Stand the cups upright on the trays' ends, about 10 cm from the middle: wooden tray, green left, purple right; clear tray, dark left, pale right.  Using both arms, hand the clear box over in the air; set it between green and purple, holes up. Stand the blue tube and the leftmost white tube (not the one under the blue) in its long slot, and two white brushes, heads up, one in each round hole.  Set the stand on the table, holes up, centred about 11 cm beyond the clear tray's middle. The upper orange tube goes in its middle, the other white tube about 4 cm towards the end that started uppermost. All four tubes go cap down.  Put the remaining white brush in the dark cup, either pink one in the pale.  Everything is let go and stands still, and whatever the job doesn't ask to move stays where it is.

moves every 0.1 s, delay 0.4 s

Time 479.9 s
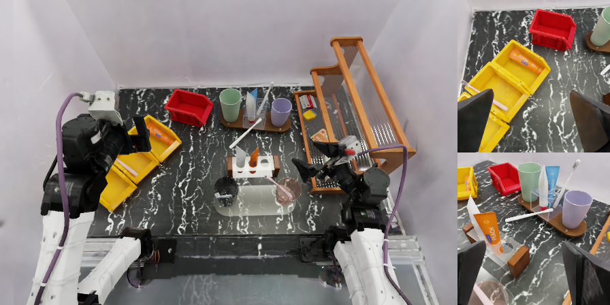C560 R555657342440495580580500560090 L431632344502534594600500498089

L502491500503503500500
L502491501503502500500
L501490501503502501500
L501491501503502501500
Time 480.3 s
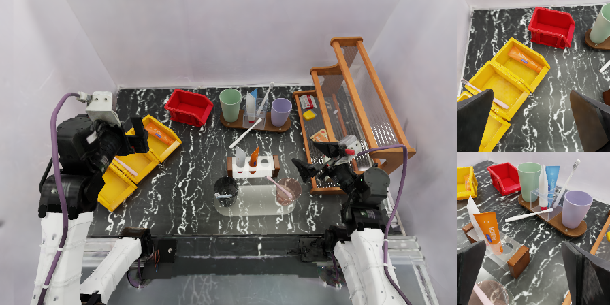C560 R555657342440495580580500560090 L431632343504535594600499496089

L501491501503502501500
L501491501503502500500
L501491501503502500500
L501491501503502500500
L501491501503502500500
L501491501503501500500
L501491501503501500500
L501491501503501500500
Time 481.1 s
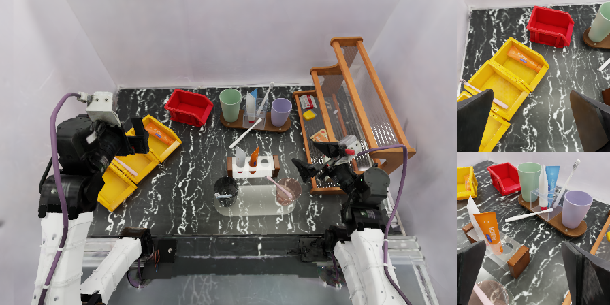C560 R555657342440495580580500560090 L431632343504535593600499496089

L500491501503501500500
L500491501503501500500
L500491501503501501500
L501491501503501501500
L501491501503501500500
L500492501
L500492501
L501492501
L501492501
L500492501
L511502507501506501460
L522511513499511502460
L531520519497516503460
L527520519497513503480
L527524521496514503485
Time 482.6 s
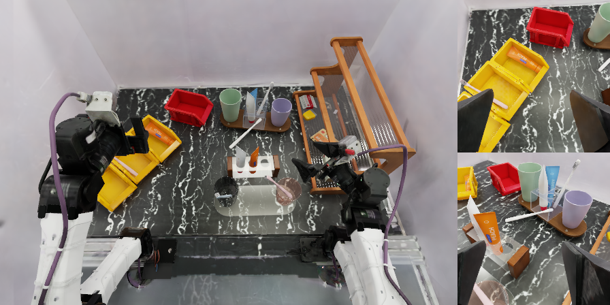C560 R555657342440495580580500560090 L431632343504535594600499495078

L529522521498515503495
L535524522498517503500
L529518518499514502500
L530519519499515502500
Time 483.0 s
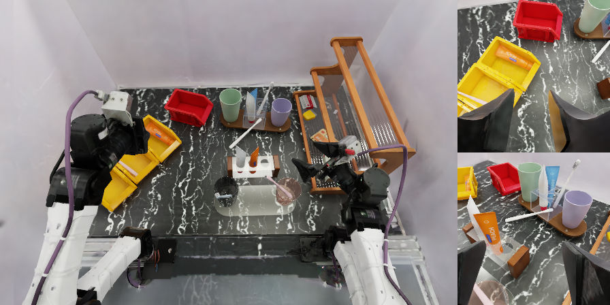C560 R555657342440495580580500560090 L439639347515542590598501482033

L530519520499515502500
L536524521499518502500
L531518517500515501500
L531519517500515501500
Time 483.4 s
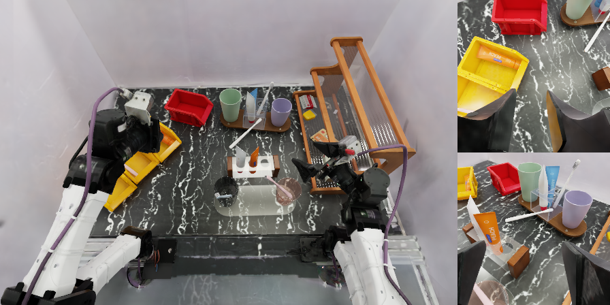C560 R555657342440495580580500560090 L447647352525548584595503470032

L532518518500515501500
L537522521500516501500
L532520518499514501500
L532520517500513500500
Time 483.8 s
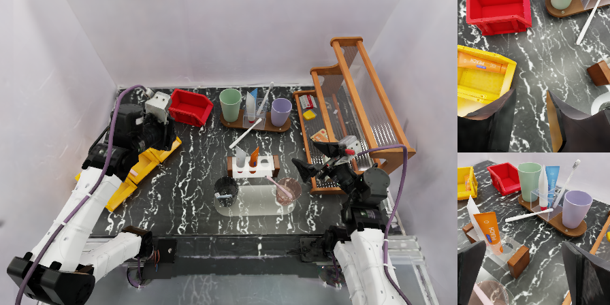C560 R555657342440495580580500560090 L454654356533553578591503459032

L533519518501513500500
L537522520501514500500
L532519517501512500500
L532518518501511499500
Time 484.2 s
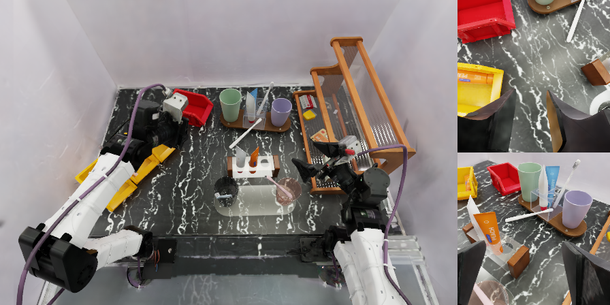C560 R555657342440495580580500560090 L463663362541558571585503448032

L533515519502510498500
L538517522502511498500
L533511519503510498500
L534508521504509497500
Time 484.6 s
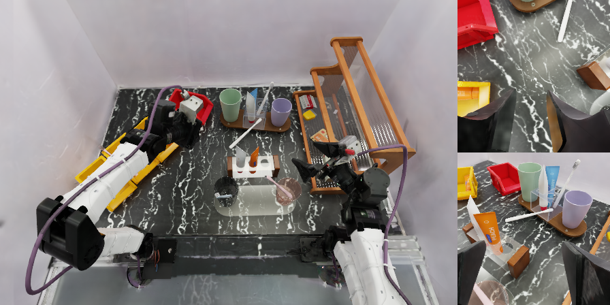C560 R555657342440495580580500560090 L470671365545562564581502441032

L535507522505508497500
L540511525505509497500
L534510521504508497500
L533512520504507497500
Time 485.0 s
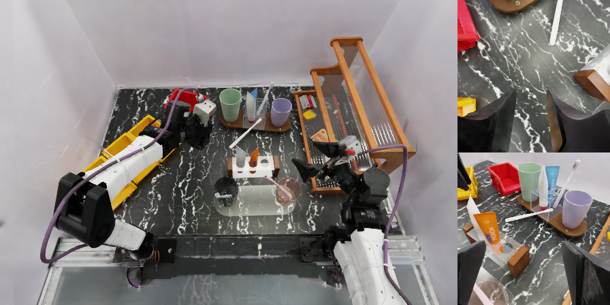C560 R555657342440495580580500560090 L478680369549565558576501435032

L534510522504506496500
L540512525505507496500
L533508519504506496500
L530509518503505497500
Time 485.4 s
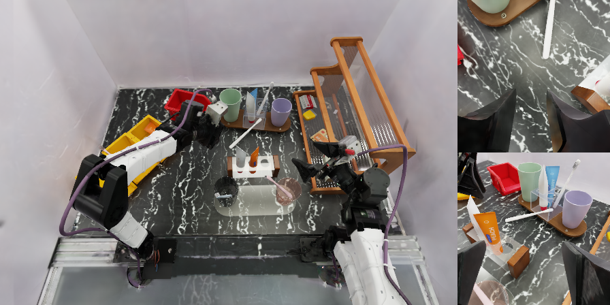C560 R555657342440495580580500560090 L486688374551566555573500432032

L528506517503505497500
L530505519504505496500
L524505514503504496500
L521505510503504497500
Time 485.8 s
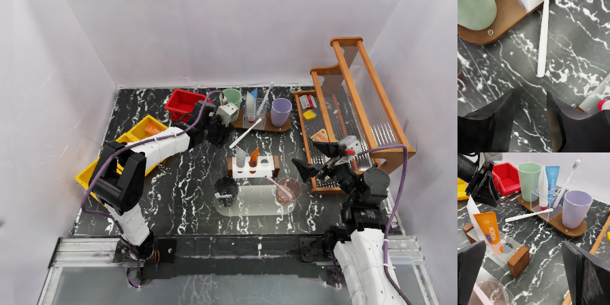C560 R555657342440495580580500560090 L494695378553567552570500429032

L519501511503503497500
L520499512503504496500
L519500511503503497500
L516501509502503497500
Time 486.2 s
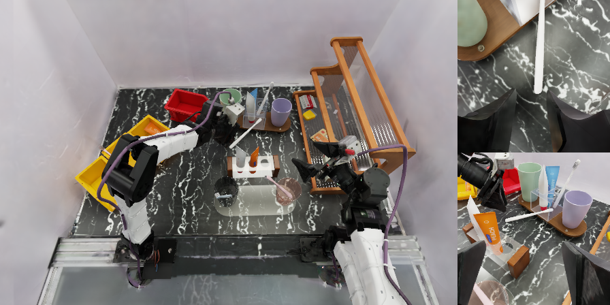C560 R555657342440495580580500560090 L499699382554567551568500427032

L514499506502503497500
L514498506503503497500
L514498507503503497500
L515499508503503497500
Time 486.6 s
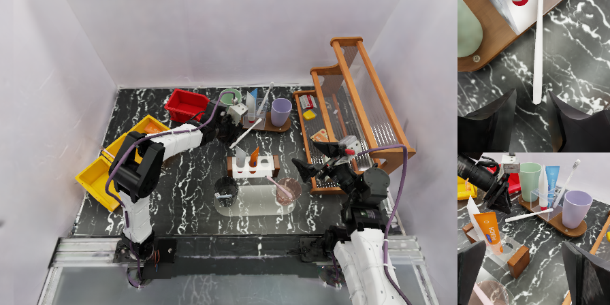C560 R555657342440495580580500560090 L503701384555567550567500426032

L514499508502503497500
L511497506502503497500
L510495505502502497500
L509495503502502497500
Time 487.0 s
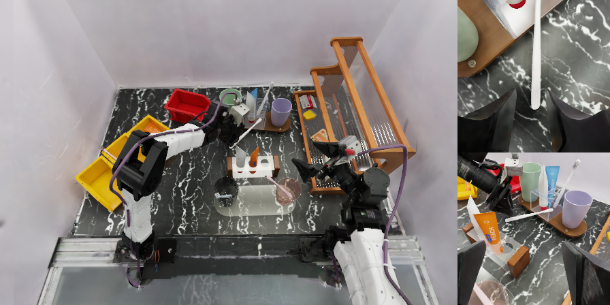C560 R555657342440495580580500560090 L505702385555567550567500426032

L509495503502502497500
L509495503502502497500
L509495503502503497500
L508495503502502497500
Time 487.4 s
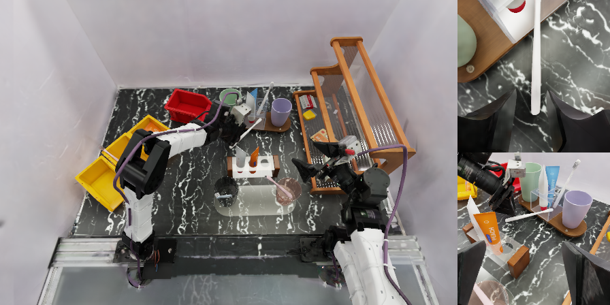C560 R555657342440495580580500560090 L505702386556566550567500426032

L508495503502502497500
L507496502502502497500
L507497502502502498500
L506497502501502498500
L506498501501502498500
L506498501501502498500
L506498501501502498500
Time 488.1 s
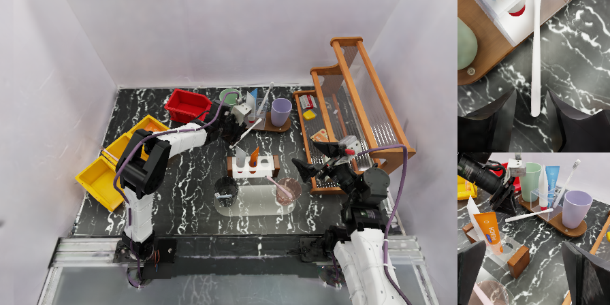C560 R555657342440495580580500560090 L506702386556565551567501425032

L505498501
L506498501
L505498501
L505498501
L504498501
L504498501
L504498501
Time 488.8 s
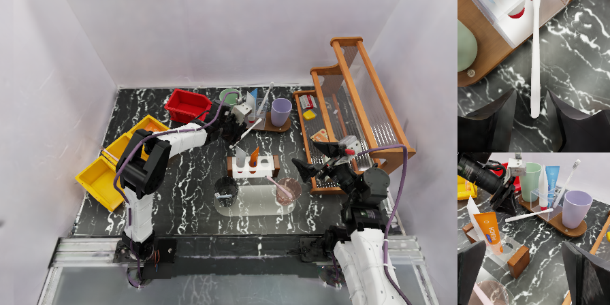C560 R555657342440495580580500560090 L506702386557565550566500425032

L504498501
L504498501
L504498501
L503499501
L502499501
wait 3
L502503501
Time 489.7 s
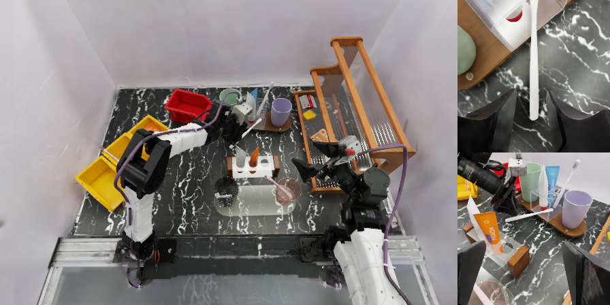C560 R555657342440495580580500560090 L507702386558564550566500425032

L503507502
L504511503
L504513503
L504512504
L505510504
L505509505
L505510505
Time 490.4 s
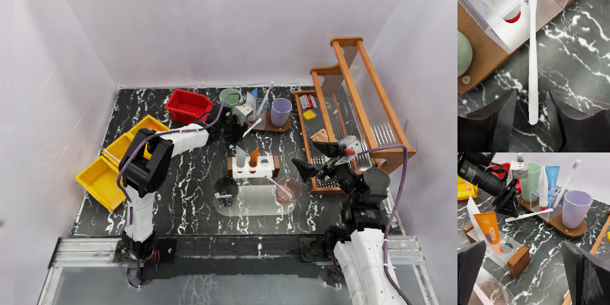C560 R555657342440495580580500560090 L508705387558565550565500424032

L504510505
L504509504
L502505503
L501501503
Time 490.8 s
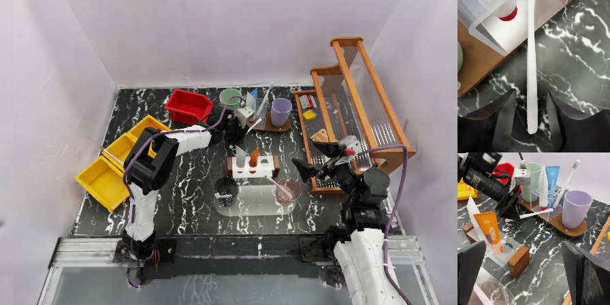C560 R555657342440495580580500560090 L510709388558564549565500424032

L500498502
L500498502
L499499502500499500468
L499500501500499500468
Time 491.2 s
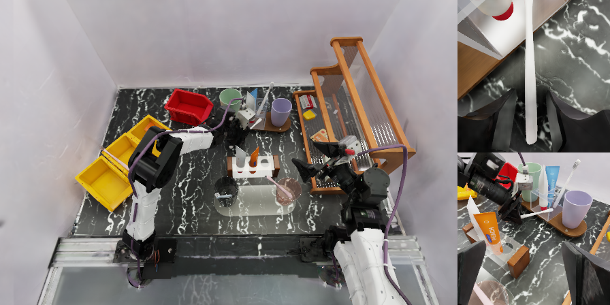C560 R555657342440495580580500560090 L511711388559564549564500424032

L499500501500499500480
L498501500500499500491
L498501501500499500491
L498501500500499500491
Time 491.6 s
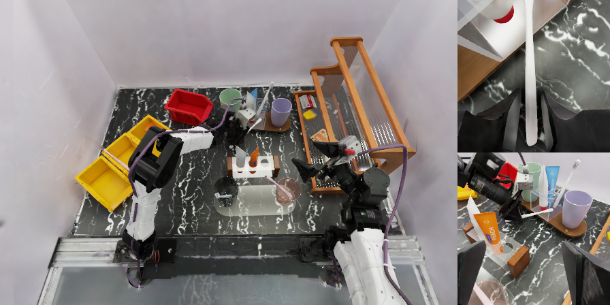C560 R555657342440495580580500560090 L511711389559564550564500424010

L498501500
L498501500
L498497500
L498492500
L497487499
L495483497
L487481490
L480478484
L473474479
L470475476
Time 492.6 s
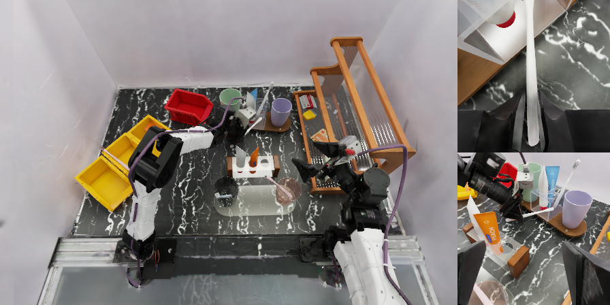C560 R555657342440495580580500560090 L511710389559564550564500424010

R491498505498501501460 L467478475
R483495510495501502460 L463483475
R474492515491502503460 L462484474
R474487521490506503482 L462483473
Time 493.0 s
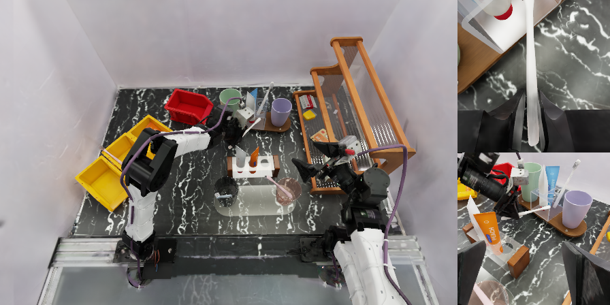C560 R554657342440495580580500560085 L507704384560563550564500423010

R475485526489509504487 L470476478503500496491
R474485528487511505495 L477470483507500491491
R483488524489511504500 L485475489508500491491
R481486524489512504500 L492472495510500488491
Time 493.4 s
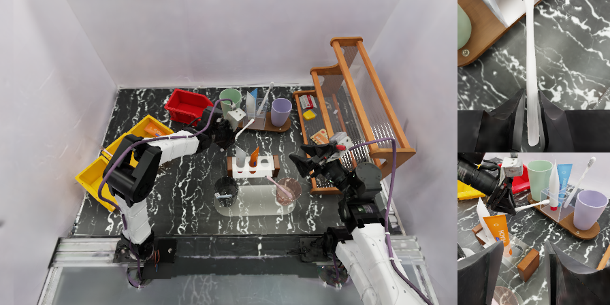C560 R546657344436500577577505564039 L500699378560562551565500424010

R479486524489511505500 L496470499511500487491
R472481524489510506500 L495470499512499486491
R469480526488509507500 L494466499512499484491
R469483526487510506500 L495463499513498483491
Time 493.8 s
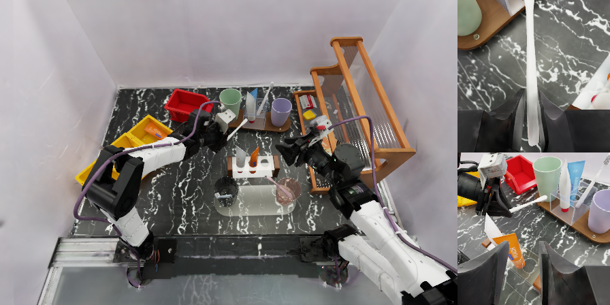C560 R535656351440511580580516558035 L495692374565554554564500423010

R469483524487509507500 L495462499513499483491
R468483523487509507500 L495460500514499482491
R467485523486508506500 L495458499514499481491
R473487519487508505500 L495463499512498482491
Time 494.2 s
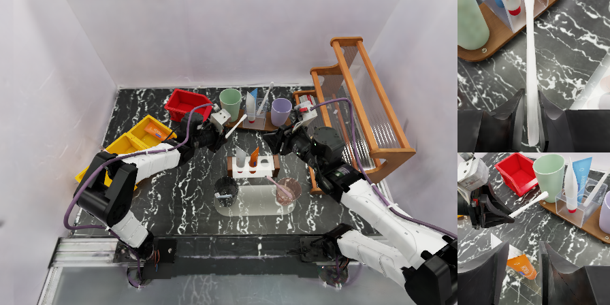C560 R524652359444519581582525551035 L495685373571539558563501423010

R475488516488507505500 L495463498512498483491
R479491512489506504500 L495464498512499484491
R481492511490505504500 L493467498511499485491
R486494508493504503500 L492473498508498488491
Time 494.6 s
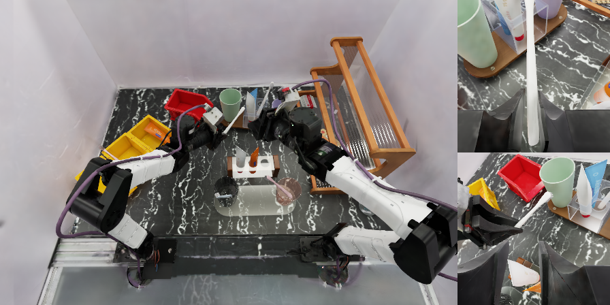C560 R514648366447525581583533544035 L495678373575524562563501422010

R489495505494504503500 L492476498507498489491
R490494504495503502500 L493479497506498490491
R488491505496503503500 L492482497505498491491
R489490505497503502500 L492484497504498492491
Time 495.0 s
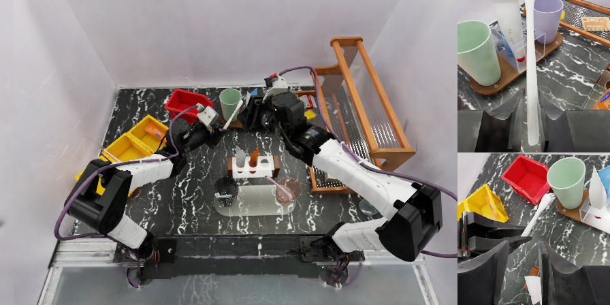C560 R508646370449531580584540538035 L495671374577508563563501422010

R491493504497503502500 L491488497503498493491
R492493503497502502500 L491490498502498494491
R491493504497502502500 L491491498502498494491
R491493504498502502500 L491492498502498494491
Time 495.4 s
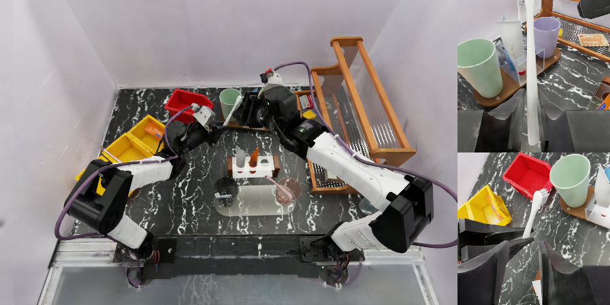C560 R505646371450535579584543534035 L496666373578498563563502422010

R493493502 L491495498501498496491
R495494500 L491499498499498497491
R497493500 L491502499498497498491
R497492500 L491503499498497498491
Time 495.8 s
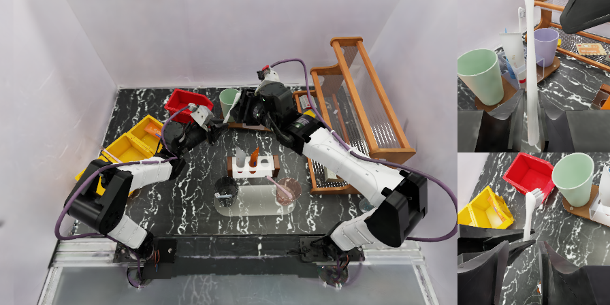C560 R503645373451537579584544532035 L496662373578493562563502422010

R497492500 L491503499498497498491
R497492500 L491504499498497498491
R497492500 L491504499497497499491
R497493500 L491505499497497499491
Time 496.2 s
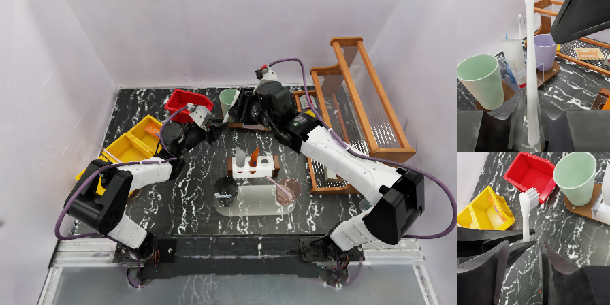C560 R502646373451537579584545531035 L496661373578491562562503422010

R497492500 L491505499497497499491
R498493501 L491505499497497499491
R499495501 L491505499497497499491
R499496501 L491505499497497499491
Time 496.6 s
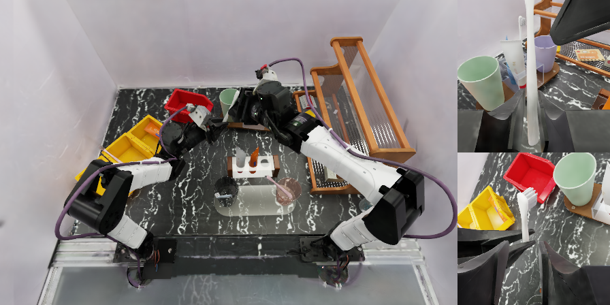C560 R502646373451537579584545531035 L496661373578490562562503422010

R499496501 L491505499497497499491
R499496501 L492503500497497499491
R499496501 L494499500
R499496501 L496496501
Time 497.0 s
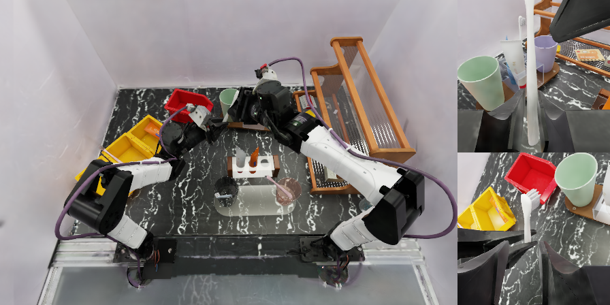C560 R502645372451537579584545531035 L495662373578490562562502422010

R499497500 L497498501
L497499501
L497500501
L497499501
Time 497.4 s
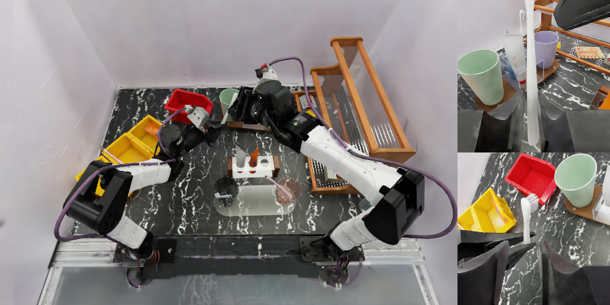C560 R502644373451536579584545531035 L494663372577491563563500422010

L498499501
L498499501
L498499501
L498499501
L497499501
L498500501
hold
L499502501
L499502501
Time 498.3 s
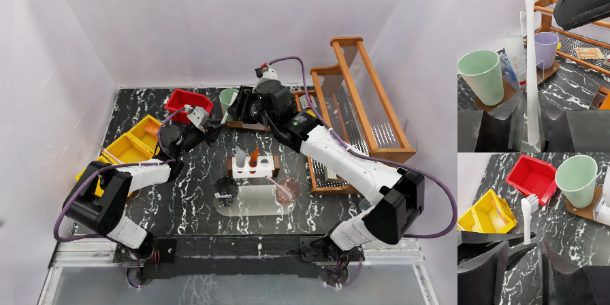C560 R502644373451536579584545531035 L494662373577491563564500423010

R496502506 L499502501
R493504511 L499503500
R493505511 L499503500
R493505512 L499502500
R495501511 L499502501
R494497511 L499502501
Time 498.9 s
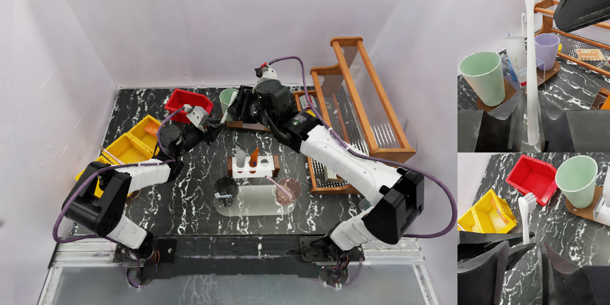C560 R501644374451536579584545531035 L494662373577491564564500423010

R495497511 L499502500
R497496509 L499502500
R497496510502500502500 L499502501
R497495510503500502500 L499502501
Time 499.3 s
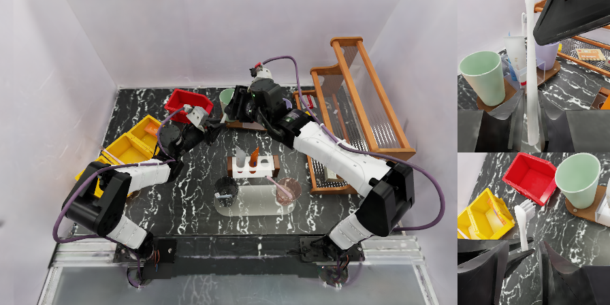C560 R498647376452539579585544530035 L494662373577491564564500423010

R496495512503500502500 L499502500
R497495510503500502500 L499502500
R499495508503500502500 L499502501
R500493506503500502466
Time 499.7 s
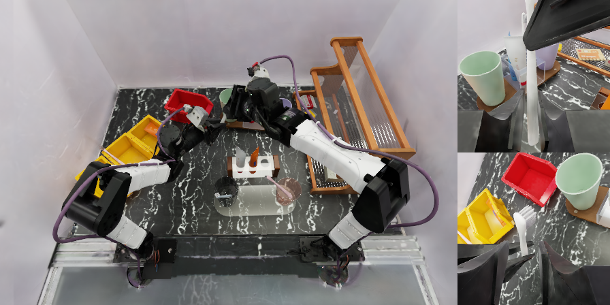C560 R497648378452539579585544530035 L494662373577491564564500423010

R501492505503500503465 L499502500
R501493505503500502478
R501493505503500502494 L500502500
R501493505503500502494 L500502500
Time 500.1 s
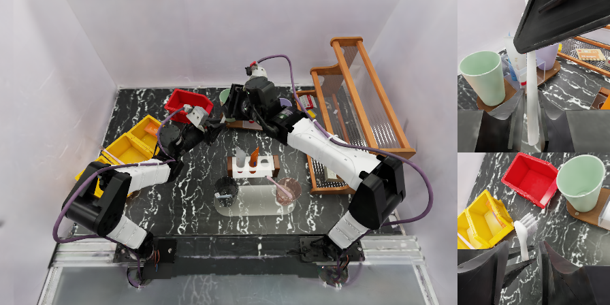C560 R496649379452539578585544529023 L494662373577491564564500423010

R501493505503500502494
R501493505503500502494
R501493505503500502494 L499502500
R501493504503500502494 L499502501
R500493504503499502494 L500502500
R500494504 L500503500
R500494504 L500503500
R501495503 L500503500
R501495503 L500503500
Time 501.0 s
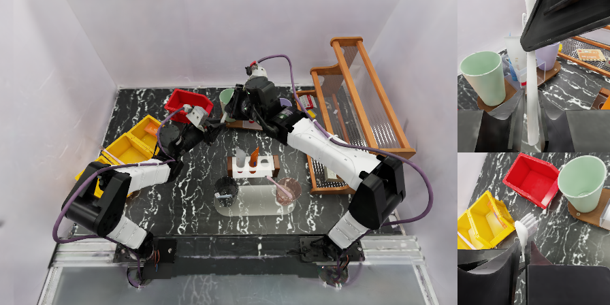C560 R496649379452539578584545530007 L494662373576490564564500423010

R501495504 L500503500
R501495504 L501503500
R501495504 L501503500
R501495503 L501503500
R501495504 L501504500
R501496503 L501504500
R501495503 L501504500
R502496503 L501504500
R501496503 L501504500
R502496503 L501504500
R502496503 L501503500
R502496503 L501503500
R502496503 L500503500
R502496503 L500503500
R502496503 L500503500
R501496503 L500504500
R501497502 L501504500
R501497502 L501504499
R501497502 L501504499
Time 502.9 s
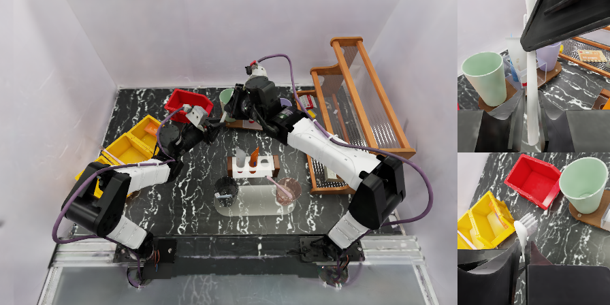C560 R496648379450538578584546531007 L493661373576490565565500424010

R502497502 L501505499499501501533
R502497502 L501504499499501501533
R502498502 L501504499499501501528
R501505497 L501503499
R501509494496500497494
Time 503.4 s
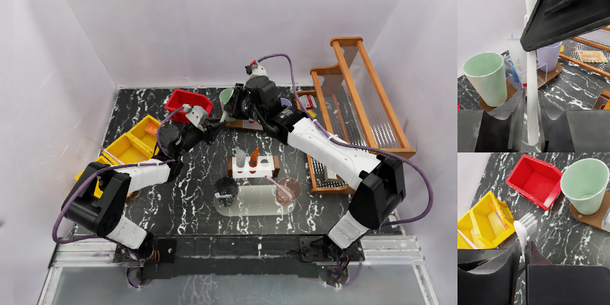C560 R496648379450537578583546532007 L493661373576490565565500424013

R501511493496500496494
R501512493496500496494
R501512493496500496494
R501512493495500496494
